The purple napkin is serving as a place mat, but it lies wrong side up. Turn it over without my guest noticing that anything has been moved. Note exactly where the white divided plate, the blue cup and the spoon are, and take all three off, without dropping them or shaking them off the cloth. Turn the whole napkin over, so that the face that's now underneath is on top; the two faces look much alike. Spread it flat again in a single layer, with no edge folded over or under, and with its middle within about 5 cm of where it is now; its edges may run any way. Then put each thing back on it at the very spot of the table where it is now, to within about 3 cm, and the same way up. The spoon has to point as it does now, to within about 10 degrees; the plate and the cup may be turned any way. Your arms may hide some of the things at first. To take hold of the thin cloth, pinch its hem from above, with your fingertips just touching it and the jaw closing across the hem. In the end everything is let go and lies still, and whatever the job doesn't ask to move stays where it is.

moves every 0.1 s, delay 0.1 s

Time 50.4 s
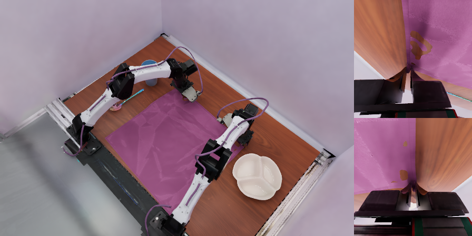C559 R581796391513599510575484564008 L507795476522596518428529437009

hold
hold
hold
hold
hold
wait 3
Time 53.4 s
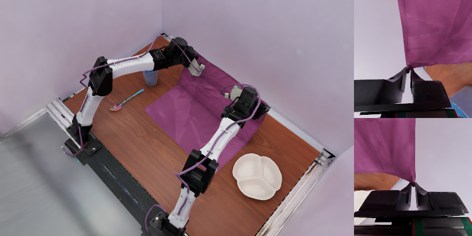C559 R596737407563550559537414534008 L521739491567545559465589471009

R499425498518501481492 L495416500515499481492
R499437497515501484492 L493427501513499484492
R498426496518501481492 L492415501515499482492
R498435496516501484492 L493423500514499484492
R497440495515502485492 L493428499512499484492
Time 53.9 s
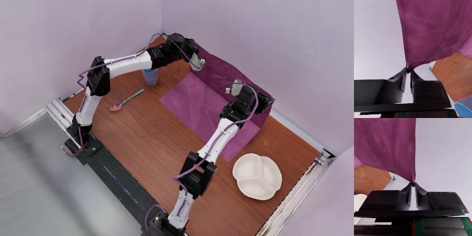C559 R597725409568537564526407526008 L522728492571534562473594479009

R496424493519502482492 L492413498515499481492
R496431493517502483492 L490420498514498483492
R496436493516502485492 L490425498513498484492
R494426491517502483492 L488417497514498482492
R494434490515502485492 L488426497512498483492
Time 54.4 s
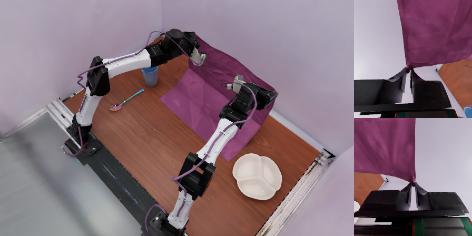C559 R598717410570526566518403518008 L523718492573525564480597486009

R494438490514502486492 L487430497512499484492
R493425488517502483492 L487420496514499482492
R493430488516502484492 L486425496513499483492
R493434488515502486492 L487428494512499484492
R491426487515502486492 L485421494512499483492
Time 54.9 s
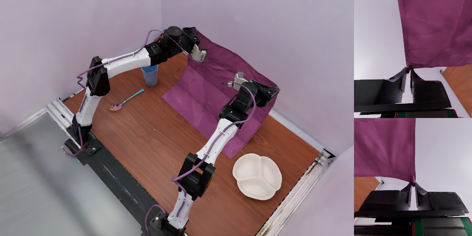C559 R598711410571517568512402513008 L523711493574517565485598491009

R492431487514502487492 L485427493511499485492
R492433487513502487492 L485430494510499485492
R491429486513502487492 L484429493510499486492
R488422484514502486492 L482423492510499485492
R489425484514503487492 L482425492510499485492
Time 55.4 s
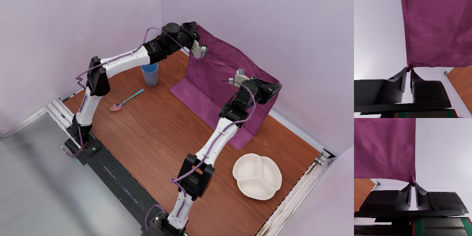C559 R598704410572511569508401508008 L523703493575511566490599495009

R487423483514503487492 L482424491510499485492
R486430482512503488492 L481434490509499487492
R485430481511502488492 L480432489509499487492
R484433480511502489492 L480435488509499488492
R483436479510502490492 L479437486508499489492
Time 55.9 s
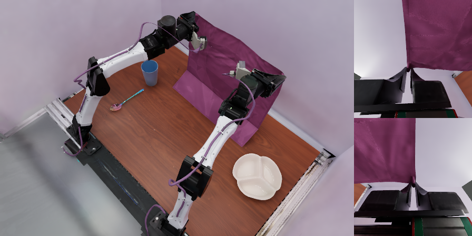C559 R597691409572501569501400501008 L522690492575501566497600501009

R481436477510502490492 L478438485508499489492
R481435476510502490492 L477438483508499489492
R480436474510503490492 L477438483508499488492
R480435474510503490492 L476437482508499488492
R482442476510503491492 L476442483507499489492
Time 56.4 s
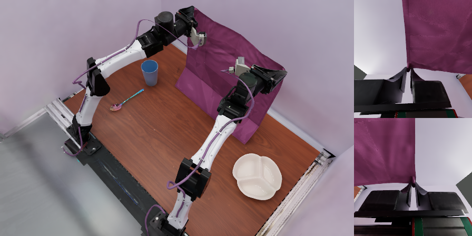C559 R595683408572497569497400499008 L520682491575497566500600504009

R484448478510502491492 L478448485507499490492
R487455479509502492492 L480454486506500491492
R488459480508502493492 L480456487506500491492
R488460481508502493492 L480456487506500491492
R488459481509502493492 L480456487506500491492
